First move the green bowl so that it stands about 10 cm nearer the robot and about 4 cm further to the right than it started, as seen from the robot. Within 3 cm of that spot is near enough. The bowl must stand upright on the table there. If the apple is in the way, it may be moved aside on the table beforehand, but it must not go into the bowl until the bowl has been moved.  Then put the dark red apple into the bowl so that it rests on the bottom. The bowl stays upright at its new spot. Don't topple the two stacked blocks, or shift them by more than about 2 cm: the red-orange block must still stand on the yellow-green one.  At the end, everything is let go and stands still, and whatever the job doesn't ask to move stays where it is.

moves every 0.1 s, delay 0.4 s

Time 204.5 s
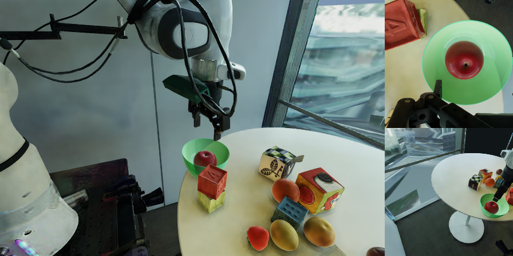C530 R514574367501600502440499580087e424445317

R503502500
R502501500
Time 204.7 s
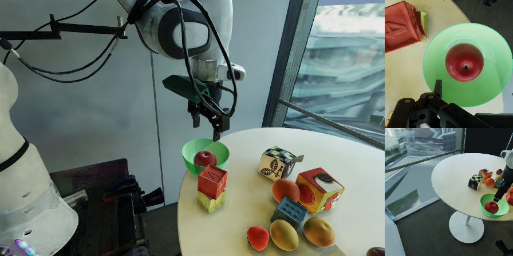C530 R513574366500600501440499580087e424445317

hold
hold
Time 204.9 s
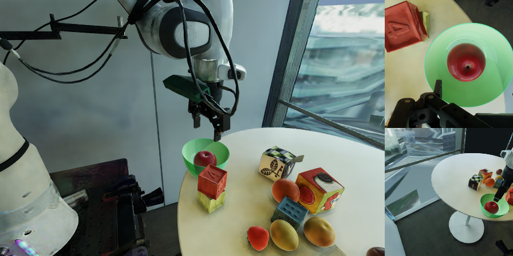C530 R514574366501600500440500580087e425445318

hold
hold
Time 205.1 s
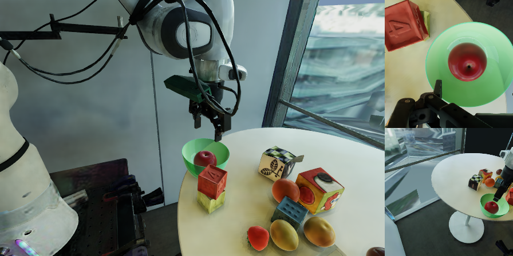C530 R514574366500600500440500580087e425445318

hold
hold
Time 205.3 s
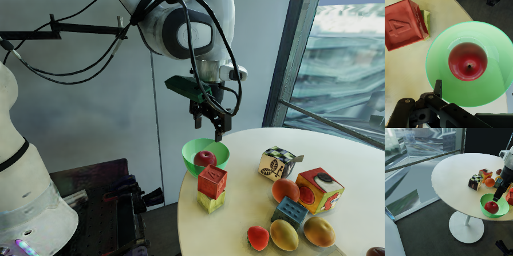C530 R515575366500600500440501580087e426445318

hold
hold
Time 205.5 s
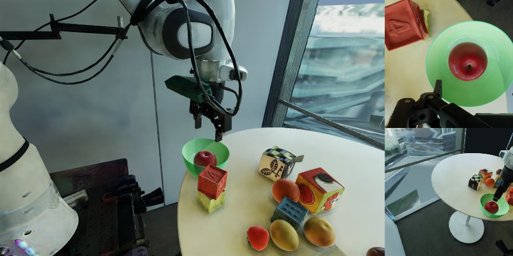C530 R515575366500600500440501580087e426445318

hold
hold
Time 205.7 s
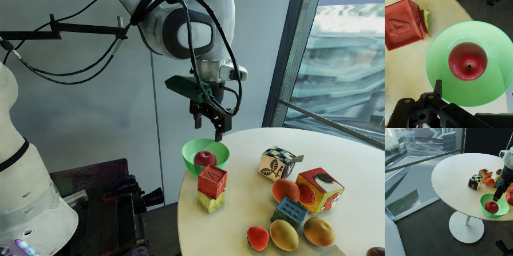C530 R515575366500600500440501580087e426445318

hold
hold
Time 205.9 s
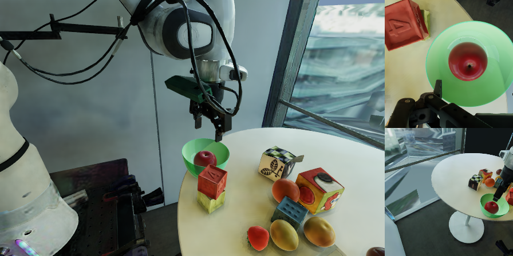C530 R515575366500600500440501580087e426445318

hold
hold
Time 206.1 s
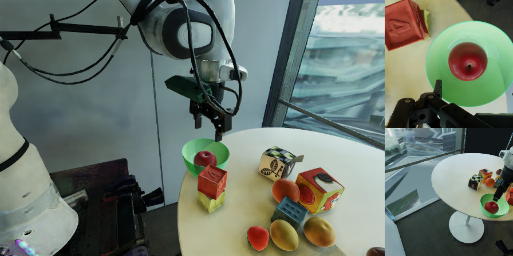C530 R515575366500600500440501580087e426445318

hold
hold
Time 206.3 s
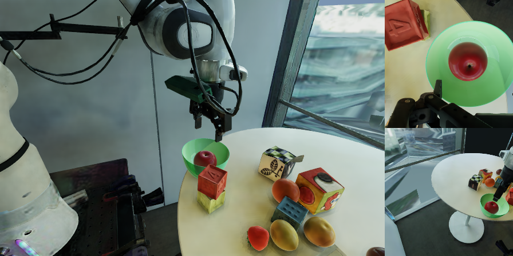C530 R515575366500600500440501580087e426445318

done
